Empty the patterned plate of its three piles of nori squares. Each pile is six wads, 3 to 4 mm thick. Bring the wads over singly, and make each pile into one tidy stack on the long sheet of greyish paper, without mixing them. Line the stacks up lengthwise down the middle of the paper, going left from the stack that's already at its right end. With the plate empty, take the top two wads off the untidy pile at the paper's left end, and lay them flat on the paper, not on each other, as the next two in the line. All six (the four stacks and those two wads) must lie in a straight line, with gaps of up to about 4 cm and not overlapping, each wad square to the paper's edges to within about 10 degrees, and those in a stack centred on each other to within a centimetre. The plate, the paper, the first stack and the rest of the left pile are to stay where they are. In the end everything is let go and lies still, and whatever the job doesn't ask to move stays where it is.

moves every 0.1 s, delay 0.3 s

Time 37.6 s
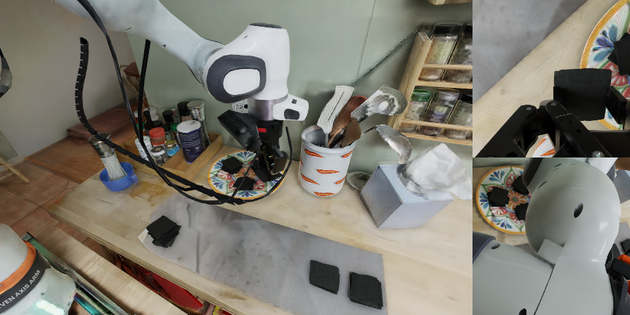C536 R516605367500600499462501593050e415486333

R507506501
R506506501
R505505501
R505505500
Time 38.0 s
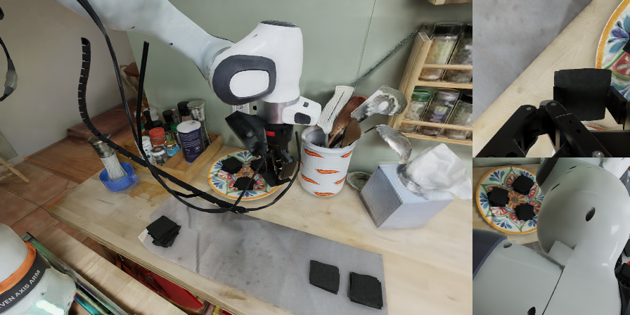C536 R519605364500600500466500594050e416487332

R505504500
R504503500
R503502500
hold
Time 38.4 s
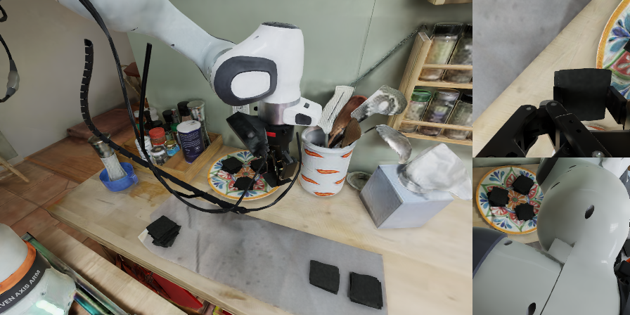C536 R520606364500600500466500594050e417487332

hold
hold
hold
hold
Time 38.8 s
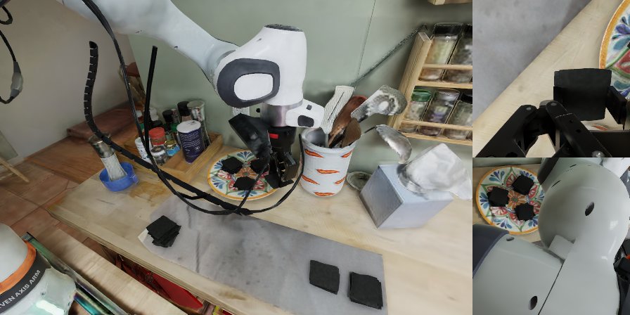C536 R520607364500600500466500594050e418488333

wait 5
R501497494500502500490
R504495487500505500490
R510492472500512500490
R514488459500518500490
R520486441500525500490
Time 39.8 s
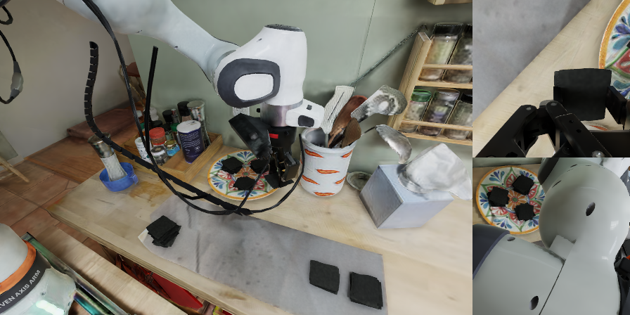C536 R521607363500600500466500594050e418488332

R523485430500529501490
R525491424499532501490
R526498422499534501490
R526516427499534501490
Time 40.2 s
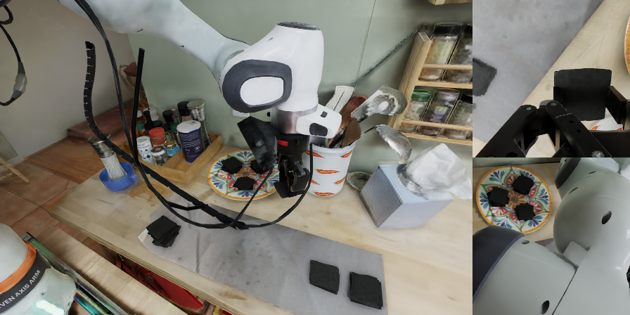C536 R527604348501600501485499599050e420488329

R527533432499533501490
R523553449498529502490
R521566463497526501490
R517564480497520500490
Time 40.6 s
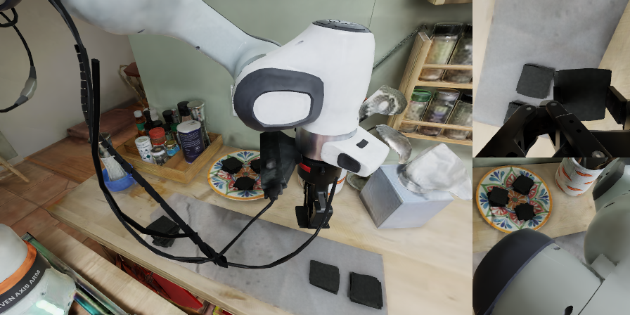C536 R533606321500600503521497598050e425491325

R513557490497514499490
R511541497497509499490
R509529500498506499490
R509517500498504499490
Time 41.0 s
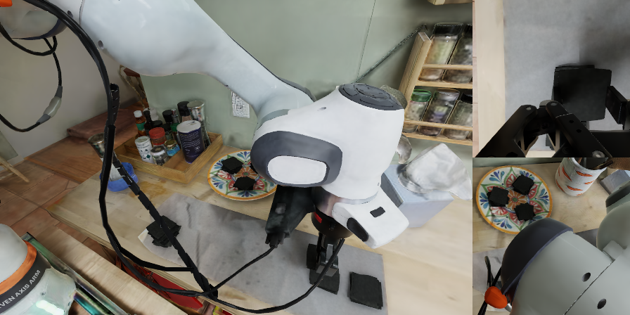C536 R536623314499600502537499593050e433497326

R508511500499503499490
R507506499499503498490
R506504499499503498490
R505502499499503499490
